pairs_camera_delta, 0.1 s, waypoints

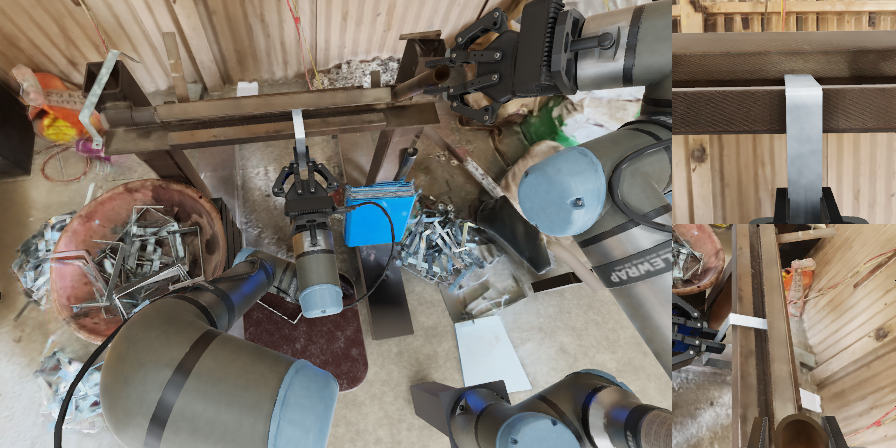R 142 -210 481, -74 -16 66, -1 -97 -24, 32. L -71 -145 687, -14 -95 28, 99 -11 11, 18. Camera 1286, 6 -34 -94

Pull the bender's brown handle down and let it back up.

R: position x=+2 y=+20 z=+7 rotation rx=+6.0 ry=-1.0 rz=+0.2 grip=-1 | L: rotation rx=+0.5 ry=+0.0 rz=+0.0 grip=-18
